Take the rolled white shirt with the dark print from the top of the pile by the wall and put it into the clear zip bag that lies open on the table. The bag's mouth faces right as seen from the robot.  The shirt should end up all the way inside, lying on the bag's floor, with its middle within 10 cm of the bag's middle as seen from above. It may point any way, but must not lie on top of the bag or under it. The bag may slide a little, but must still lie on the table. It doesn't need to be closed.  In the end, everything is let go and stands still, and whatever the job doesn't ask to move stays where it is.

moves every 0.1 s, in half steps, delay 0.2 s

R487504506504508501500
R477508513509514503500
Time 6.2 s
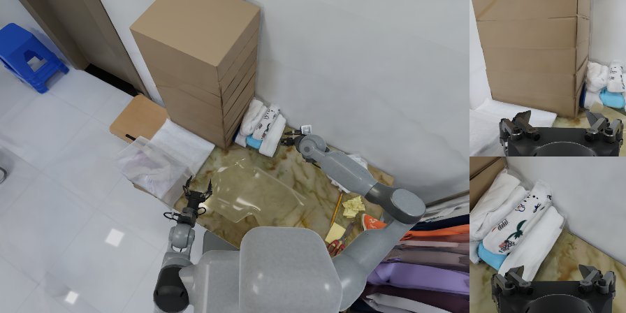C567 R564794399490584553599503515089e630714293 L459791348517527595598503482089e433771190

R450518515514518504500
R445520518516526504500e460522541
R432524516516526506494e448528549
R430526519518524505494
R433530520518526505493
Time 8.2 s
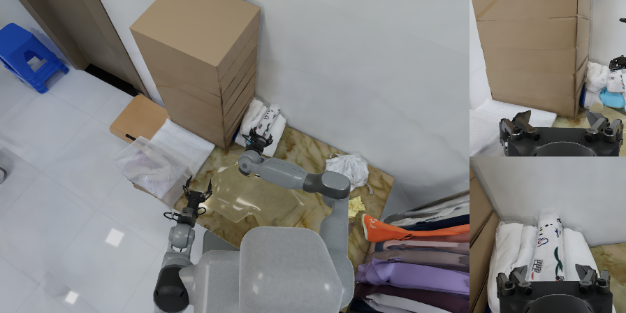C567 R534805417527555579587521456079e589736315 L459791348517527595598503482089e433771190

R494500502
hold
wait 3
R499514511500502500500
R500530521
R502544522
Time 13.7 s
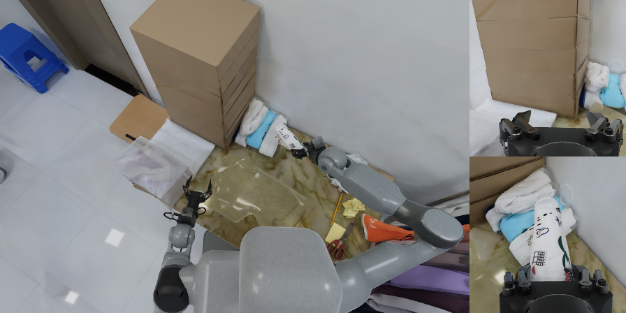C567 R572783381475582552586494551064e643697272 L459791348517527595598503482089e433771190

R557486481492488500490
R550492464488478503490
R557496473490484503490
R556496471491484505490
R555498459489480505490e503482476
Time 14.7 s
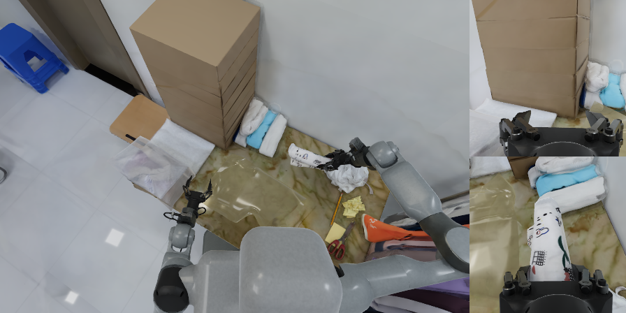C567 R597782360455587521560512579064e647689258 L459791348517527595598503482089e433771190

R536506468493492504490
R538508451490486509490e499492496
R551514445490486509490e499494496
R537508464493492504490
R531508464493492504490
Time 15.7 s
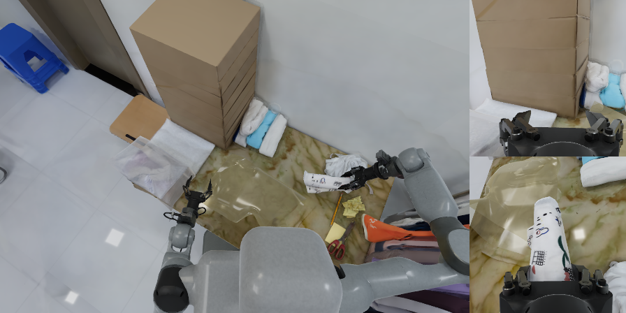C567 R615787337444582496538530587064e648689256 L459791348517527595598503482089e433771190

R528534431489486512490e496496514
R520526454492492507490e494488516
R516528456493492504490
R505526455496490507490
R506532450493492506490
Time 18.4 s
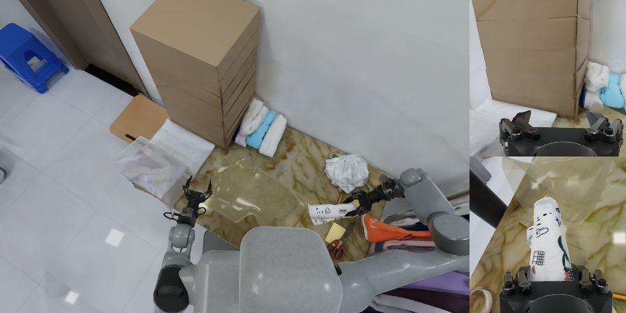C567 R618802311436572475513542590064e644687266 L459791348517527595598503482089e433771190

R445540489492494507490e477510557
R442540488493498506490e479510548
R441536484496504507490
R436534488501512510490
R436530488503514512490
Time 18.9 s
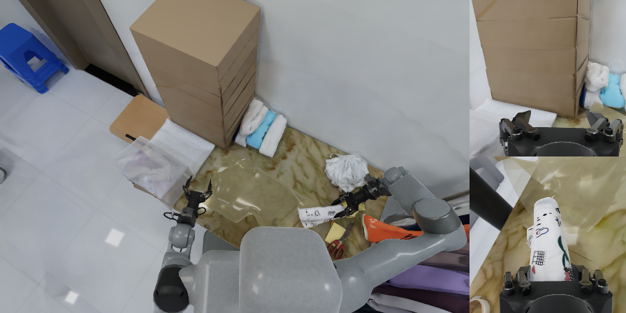C567 R605811310433568469507547588064e641689275 L459791348517527595598503482089e433771190

R436526488506518513490
R431524493510522512490
R437522492510520512490
R436518494510522512490
R432520497512526511490
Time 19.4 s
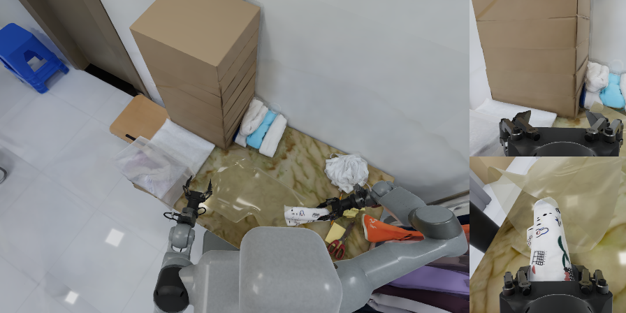C567 R589818309424563485517542589064e643693271 L459791348517527595598503482089e433771190

R444514494509520510490
R444514494511520507490
R436518502514526506490
R442512494511520507490
R442512494508520506490
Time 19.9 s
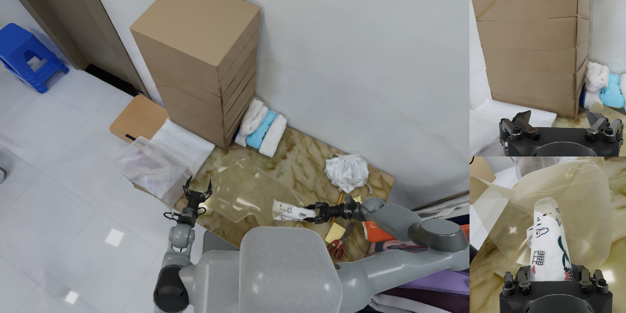C567 R575823312419558510534532588064e647697263 L459791348517527595598503482089e433771190

R436514509512524505490
R439510499510520505490
R439512499509518503490
R433512512511520501490
R431510506509516502490e494532523
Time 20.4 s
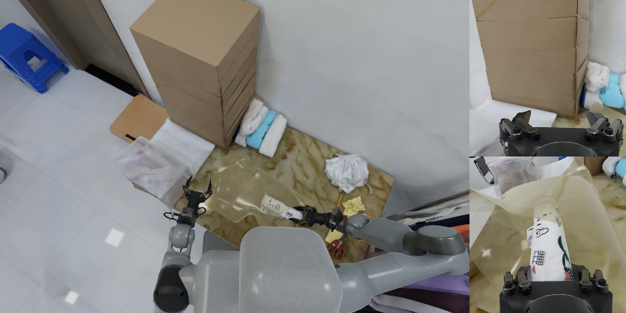C567 R562826314422554531550524583064e647702262 L459791348517527595598503482089e433771190

R431510508507512502490e491538526
R440510516505514503490
R448506509503508503490
R456504507502504501490
R465504515e493522512
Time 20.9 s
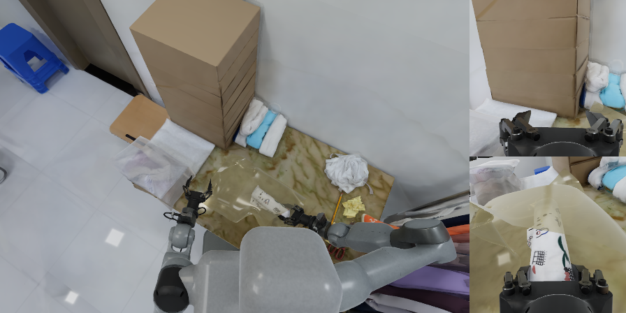C567 R548829319427551545561520577064e645709269 L459791348517527595598503482089e433771190

R465500517500502500490e497522505
R477500513
R484500511
R486500510
R489502512
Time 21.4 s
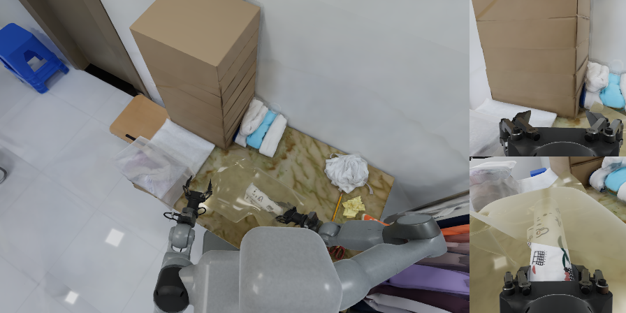C567 R541829322428551547563519575064e643713273 L459791348517527595598503482089e433771190

R489502512e501512496
R489502514e502512493
R493500511
R498500507
hold
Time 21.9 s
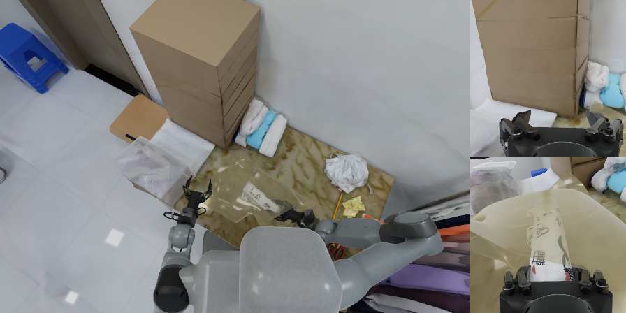C567 R539830325428551547563519575064e642714274 L459791348517527595598503482089e433771190

hold
hold
R499500502500498500520
R500500500500498500520
R500500500500500500518
R501500502500500500506
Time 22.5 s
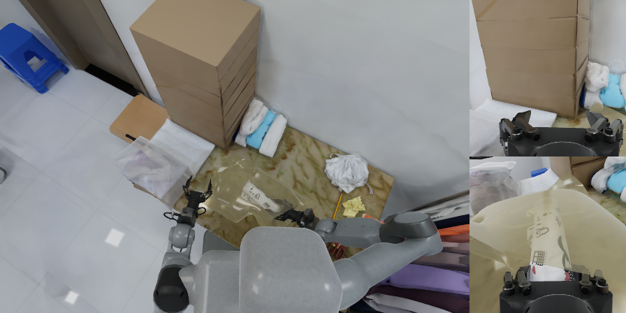C567 R538830325428551546562519576077e642714274 L459791348517527595598503482089e433771190

hold
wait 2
R512498492495498506500
R526494484491496511500
R551496476483496513500
R564496469478494517500
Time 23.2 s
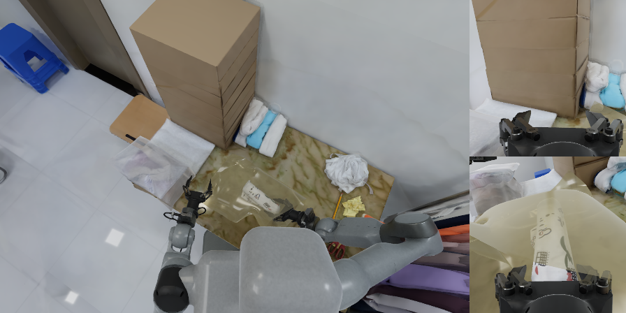C567 R539829323424549543559525577082e643714272 L459791348517527595598503482089e433771190

R570496469477490515500
R570500469476488511500e515490460
R564498470475484507500e510492472
R560496472475484505500
R557494473476482503500
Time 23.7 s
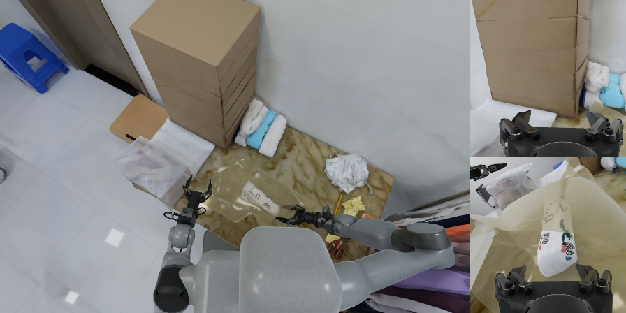C567 R553827312414546521545549574082e646710265 L459791348517527595598503482089e433771190

R549492477479480500500
R532496488487488498500
R522494491491488497500
R522492481488486495500
R521490487490488495500
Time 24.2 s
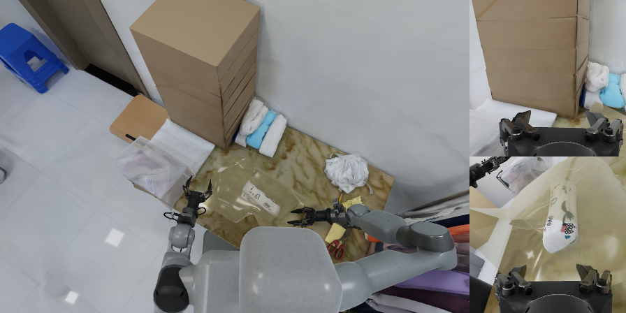C567 R562825306412547501534562570082e647709264 L459791348517527595598503482089e433771190

R516490491493490496500
R511496495498494499500
R513490494496494495506
R517480487495490489506
R509480495498494494505
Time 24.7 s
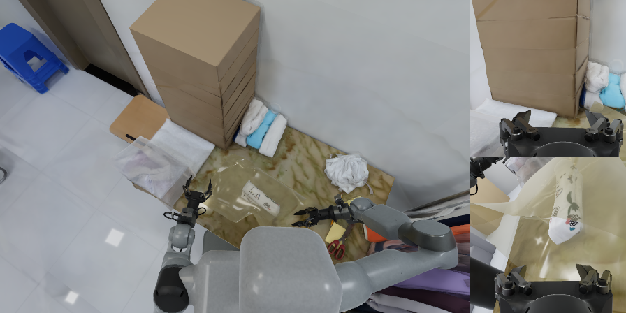C567 R566824303414551490531566569084e647707264 L459791348517527595598503482089e433771190

R503488503
hold
hold
hold
hold
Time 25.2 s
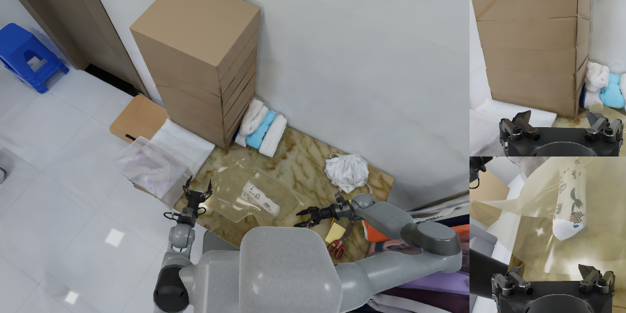C567 R567821303416553487530565569088e647705263 L459791348517527595598503482089e433771190

hold
hold
hold
hold
hold
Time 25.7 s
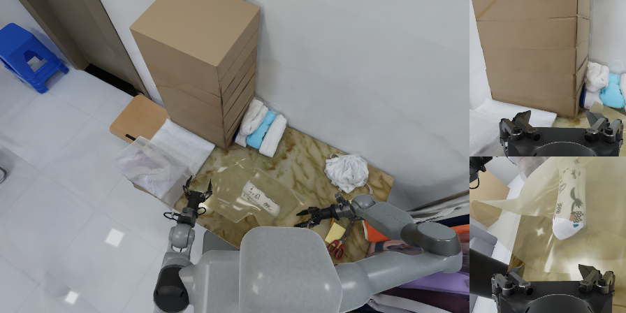C567 R568821303416553487531565569088e647705262 L459791348517527595598503482089e433771190

hold
hold
hold
hold
hold
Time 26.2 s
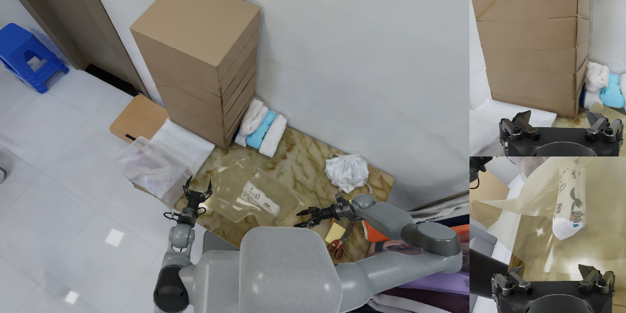C567 R568821303416553487531565569088e647705262 L459791348517527595598503482089e433771190

done
